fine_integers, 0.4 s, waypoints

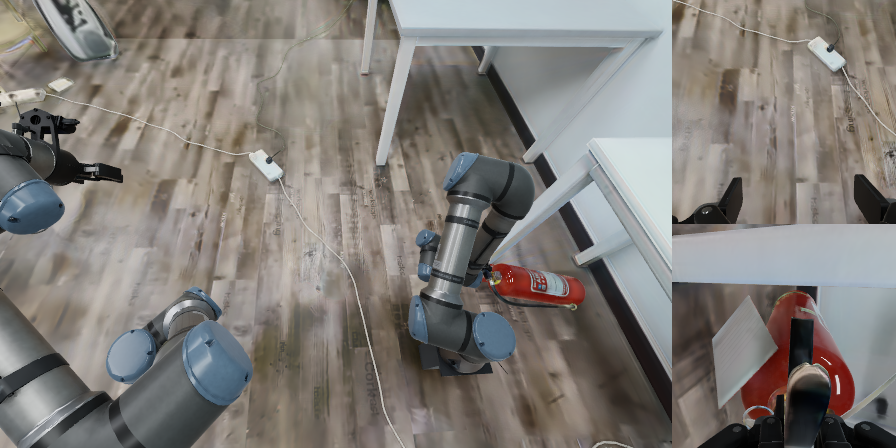R 293 -682 203, -32 -88 -35, -2 -36 93, 22. L 374 512 715, 47 1 -88, 0 -100 -1, 87. Camera -105 -12 1277, 51 -6 -86, -6 -100 3
29294,-68241,20279,19230,-2355,-2964,2156,37413,51229,71547,-30358,71,-7638,8735

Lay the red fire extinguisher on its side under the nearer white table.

28705,-70480,20930,19069,-2383,-3006,11,37414,51229,71550,-30358,71,-7639,8740
